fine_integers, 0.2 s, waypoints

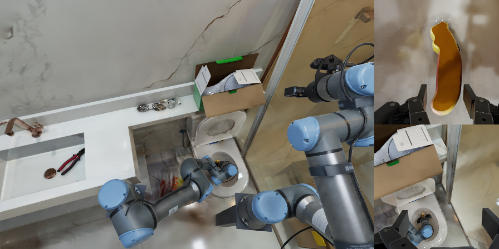R 375 -376 447, 50 -2 -86, -2 -100 1, 87. L 433 -239 -610, 43 18 -88, -33 94 4, 47. Camera -113 24 1046, 48 2 -88, 8 -100 2
37520,-37618,44669,30191,-280,8157,8710,43275,-23882,-61041,-4317,26284,1579,4682

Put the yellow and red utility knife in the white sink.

37507,-37609,44678,30188,-289,8184,8703,43416,-23628,-61452,-4323,26300,1606,4710
